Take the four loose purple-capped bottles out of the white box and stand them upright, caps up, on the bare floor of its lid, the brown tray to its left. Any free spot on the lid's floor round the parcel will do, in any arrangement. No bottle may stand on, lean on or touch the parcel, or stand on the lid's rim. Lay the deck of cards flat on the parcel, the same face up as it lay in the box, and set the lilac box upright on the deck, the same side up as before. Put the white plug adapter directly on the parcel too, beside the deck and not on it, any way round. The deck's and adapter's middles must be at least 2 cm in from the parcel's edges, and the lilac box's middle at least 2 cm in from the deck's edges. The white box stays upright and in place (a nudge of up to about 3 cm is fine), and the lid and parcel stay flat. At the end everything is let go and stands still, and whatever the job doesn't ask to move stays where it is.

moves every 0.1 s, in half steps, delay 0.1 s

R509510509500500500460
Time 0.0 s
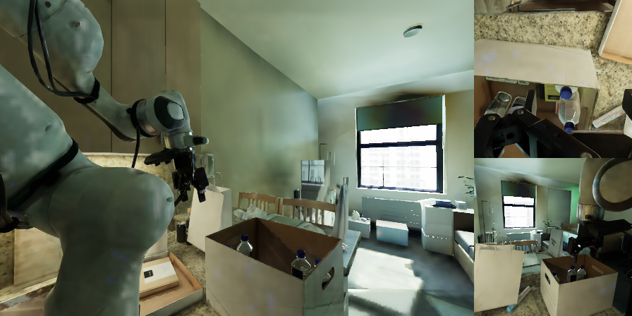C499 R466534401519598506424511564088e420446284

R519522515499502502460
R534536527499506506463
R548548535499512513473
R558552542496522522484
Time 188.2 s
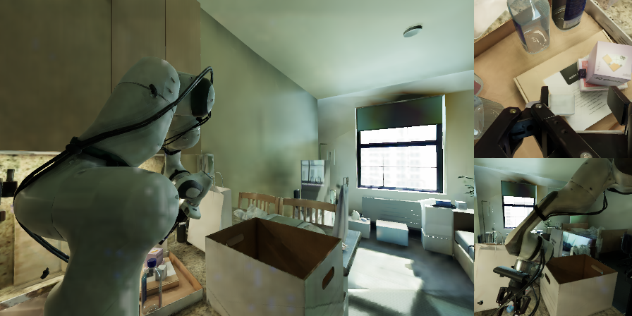C499 R416586459442581501499498600064e458453372

R503510493
R502506501
R499502506
R496500509
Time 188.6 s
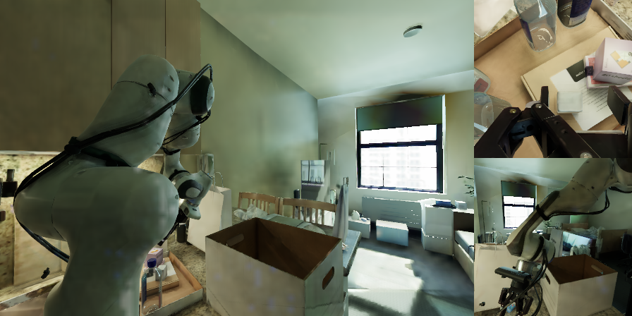C499 R417587457443582500500500600064e458452371

R496500509
R498500510
R500502509
R500502509
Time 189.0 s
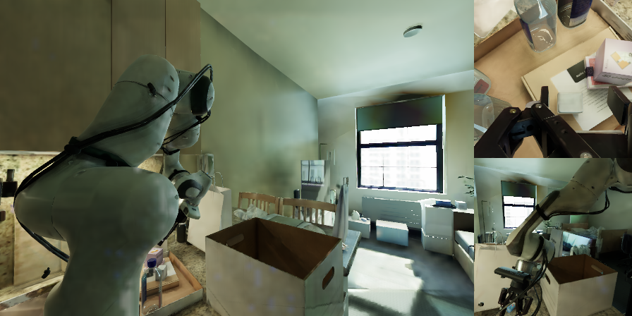C499 R416587457443582500500501600064e458452371

R500502509
R499502506
R498504504
hold
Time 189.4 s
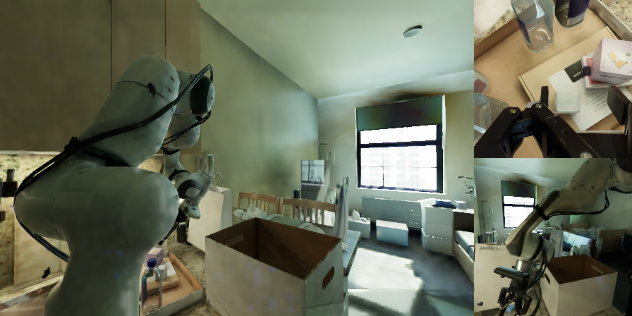C499 R416587458443582500500500600064e458452372

hold
hold
hold
hold
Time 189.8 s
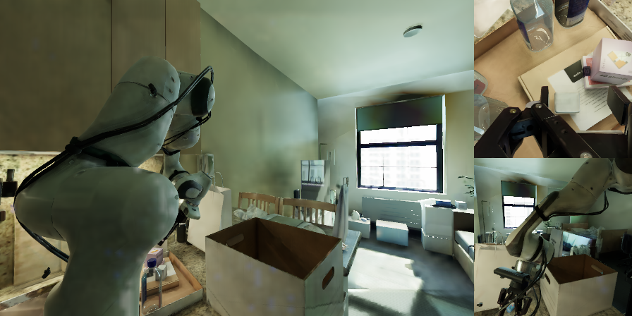C499 R416587458443582500501500600064e459453372

hold
hold
hold
hold
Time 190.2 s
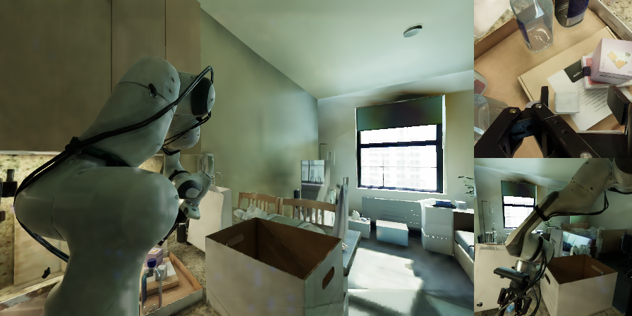C499 R416587458443582500501500600064e459453372

hold
hold
hold
hold
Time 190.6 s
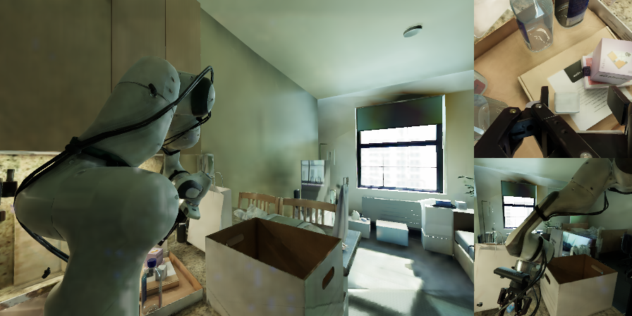C499 R416587458443582500501500600064e459453372

hold
hold
hold
hold
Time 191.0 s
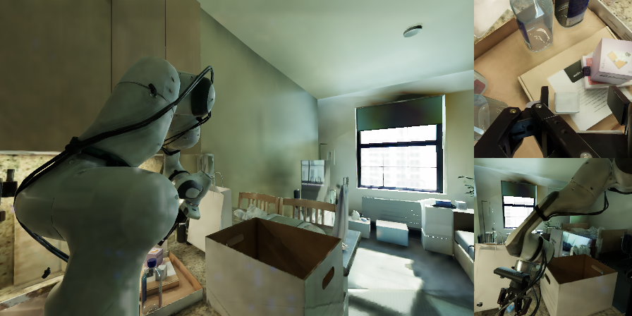C499 R416587458443582500501500600064e459453372

done
